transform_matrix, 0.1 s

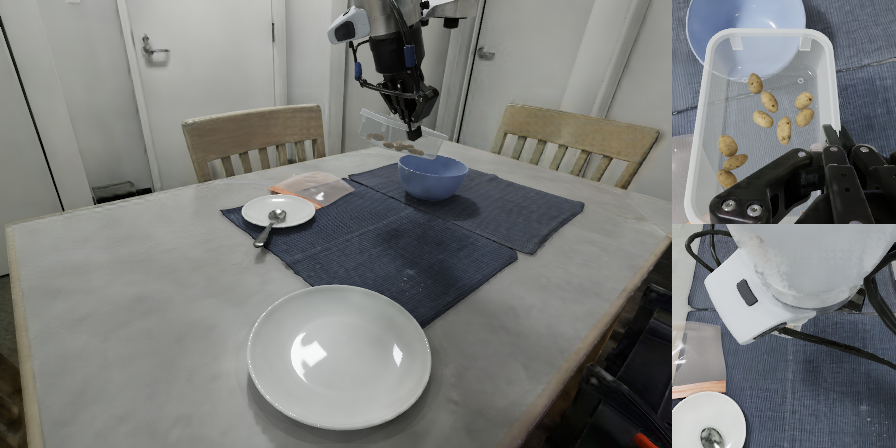R 563 -1 179, -7 -41 -91, -98 22 -3, 5. Camera 183 504 323, 66 -59 -47, -65 -76 5
matrix: -0.209 -0.976 -0.067 0.563 -0.885 0.218 -0.410 -0.001 0.415 -0.026 -0.909 0.179; gripper: 0.005

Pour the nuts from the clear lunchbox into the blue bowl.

matrix: -0.218 -0.972 -0.088 0.585 -0.910 0.236 -0.342 -0.007 0.353 0.006 -0.936 0.175; gripper: 0.000
